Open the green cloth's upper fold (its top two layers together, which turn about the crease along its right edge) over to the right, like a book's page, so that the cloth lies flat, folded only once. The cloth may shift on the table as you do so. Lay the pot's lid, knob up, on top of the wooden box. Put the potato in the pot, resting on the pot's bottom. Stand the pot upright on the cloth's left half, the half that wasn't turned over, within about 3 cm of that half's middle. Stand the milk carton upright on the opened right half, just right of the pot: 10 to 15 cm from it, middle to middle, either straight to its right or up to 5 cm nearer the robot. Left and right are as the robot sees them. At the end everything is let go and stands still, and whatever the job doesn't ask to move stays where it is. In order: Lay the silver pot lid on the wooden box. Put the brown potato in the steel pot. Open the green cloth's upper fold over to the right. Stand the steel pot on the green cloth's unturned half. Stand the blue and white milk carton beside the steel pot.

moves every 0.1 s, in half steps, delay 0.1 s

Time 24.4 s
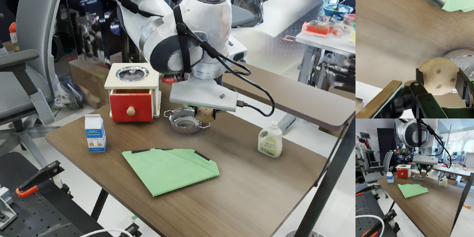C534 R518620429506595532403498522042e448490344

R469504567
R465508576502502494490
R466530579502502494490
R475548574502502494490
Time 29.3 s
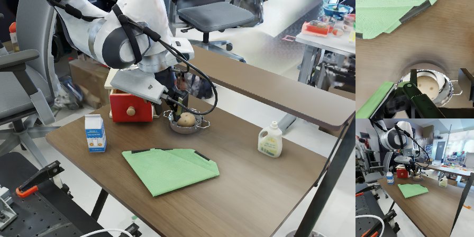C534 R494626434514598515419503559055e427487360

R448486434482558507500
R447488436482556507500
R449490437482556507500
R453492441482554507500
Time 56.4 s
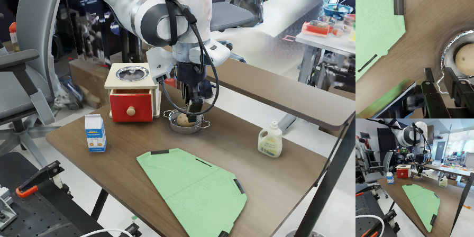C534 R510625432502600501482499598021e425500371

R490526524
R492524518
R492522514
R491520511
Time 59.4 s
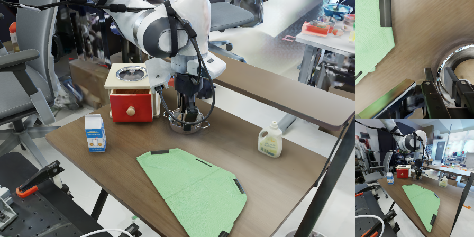C534 R507634434497600499482500598021e427507374

R518518510502498494500
R518514508502498494500
R517512507502498494500
R516512509502498494500
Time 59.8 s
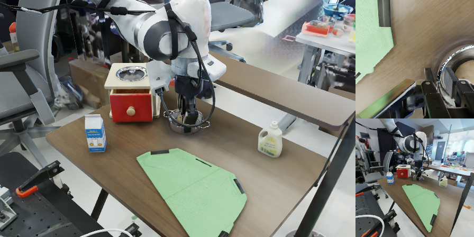C534 R507636434497600499482500598021e428508374

R512510507501498494500
R508508506
R506504502
hold
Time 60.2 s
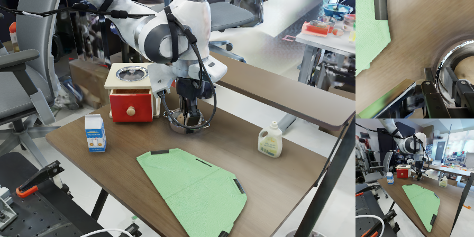C534 R509637435500600500482500598021e428509374

hold
R498496499
R499496497
R497498497
R497498497
R497498497
R500498496
R500498496
R500498496
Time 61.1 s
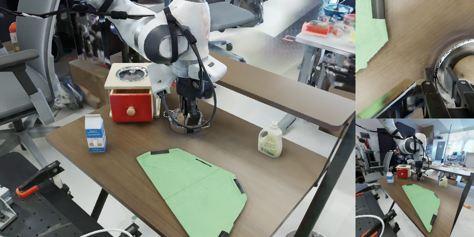C534 R509637436500600500481500598021e428510375

R500498496500502500478
R498498495500502500478
R497500497500500500481
R497500497500500500490
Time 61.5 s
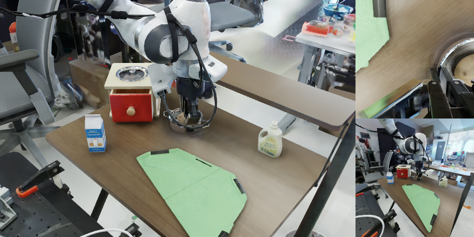C534 R509637436500600500481500598009e428509375

R497500497500500500491
R497500497499500502491
R497476471
R498452443
R492446416
R485442407
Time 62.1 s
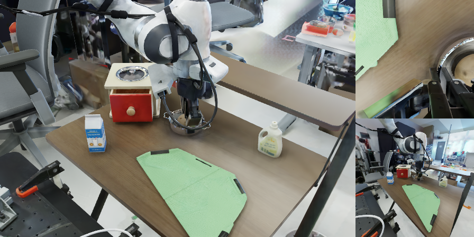C534 R510636432500600499482501598009e427507374

R479450417
R470462418
R466470416
R469476424
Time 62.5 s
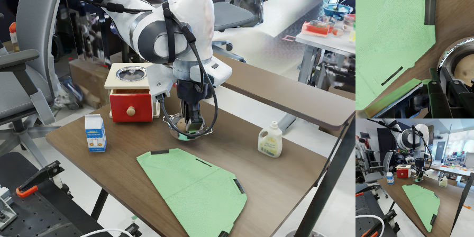C534 R509631419500600499483501599009e426498369

R469480419
R468482417
R472482427
R472484429
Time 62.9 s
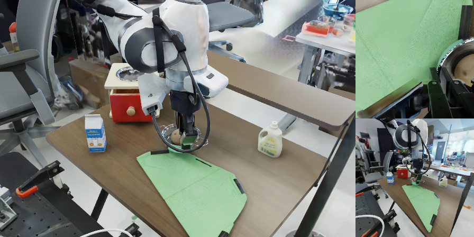C534 R505631406500600498483502598009e424491365

R475486437
R477488442506498501491
R483488458506498501491
R489494469506498501491
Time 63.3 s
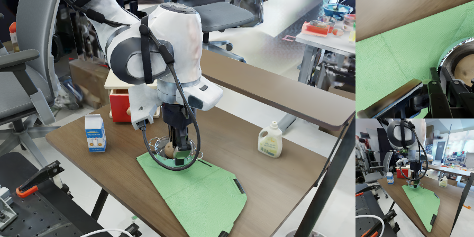C534 R501632395500600497482503598009e423487362

R495498481507498499491
R500502489507500499491
R501504494506500501491
R502504501506498501491
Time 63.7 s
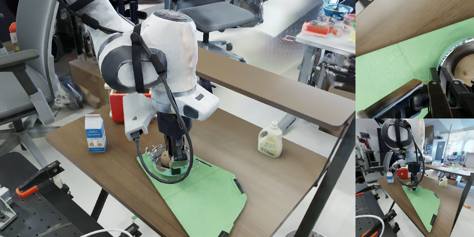C534 R499633389500600497482503598009e423485360

R504504502506498501491
R506504502506498501491
R506506502506498501491
R507504505507498499491
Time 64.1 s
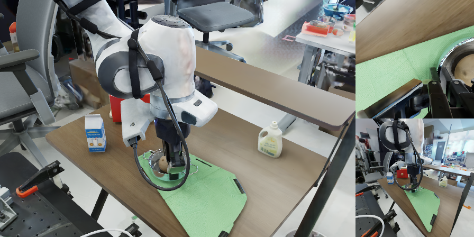C534 R498635387500600497482503598009e424485360

R507502505506500501491
R506502507
R506502507
R506502507
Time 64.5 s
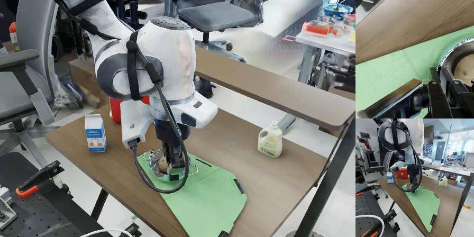C534 R498635387500600498482502598009e424485360

R506500507
R506500507
R506500507
R506500507
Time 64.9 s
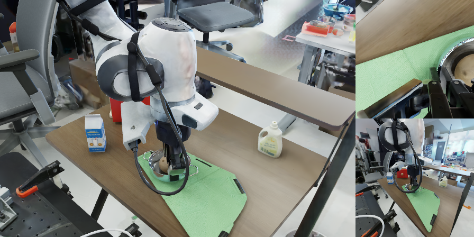C534 R498635387500600499482501598009e425485359

R506498507
R504498506
R504498506
R505498504
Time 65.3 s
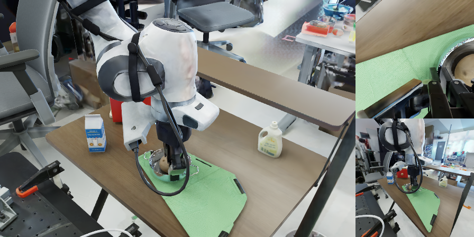C534 R498635387500600500482500598009e426485359

R503498503
hold
hold
hold
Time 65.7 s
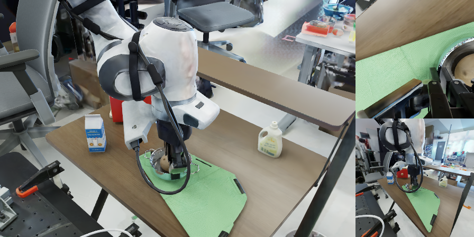C534 R499635388500600500482500598009e426485359

hold
R501502494500500500540
R503500488500500500540
R504488480500500500540
R505474474500500500540
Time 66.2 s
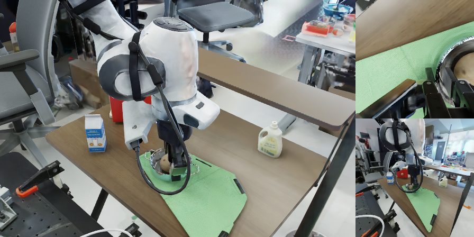C534 R499635388500600500482500598024e426485359

R501438472500498500540
R497404472500498500540
R460386498499498502540
R421382523500500504533
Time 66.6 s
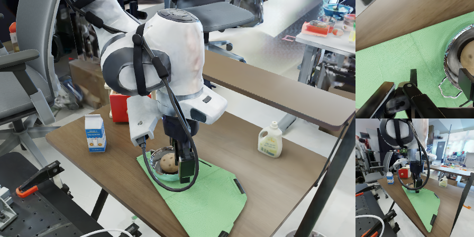C534 R503628385502600500481500598060e424482356

R392412543499504506524
R380442547499506506515
R385466540498506506506
R414484518496506505500
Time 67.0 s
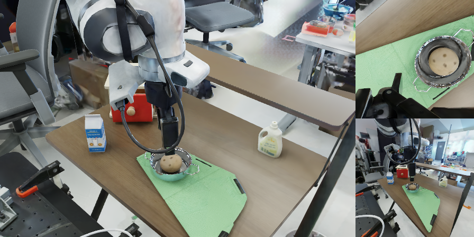C534 R492616394501600502482498598089e416473349

R423488517495506502500
R424488520495506502500
R418486530497508501500
R430486522497506501500
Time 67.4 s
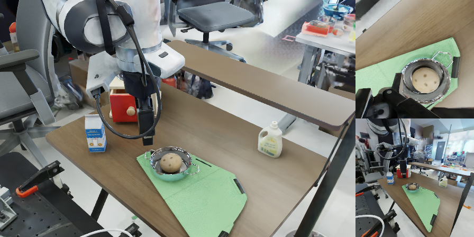C534 R482615400501600501484499599088e411471348

R426486525497506501500
R425488527497506501500
R419488533497506501500
R434490522
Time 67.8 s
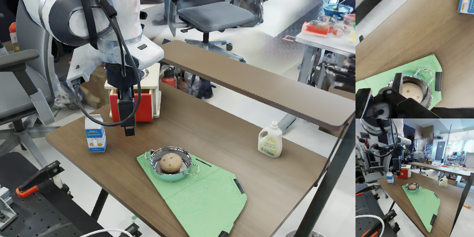C534 R472613407500600501486499599088e407470348

R429492524497506501500
R428492526497508501500
R425492527497508501500
R433492524497506501500
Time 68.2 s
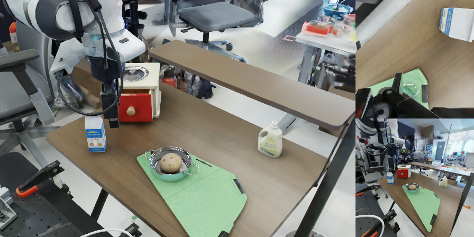C534 R463613414501600501488499599088e404470348

R442498519
R453502513
R461504509
R468504508
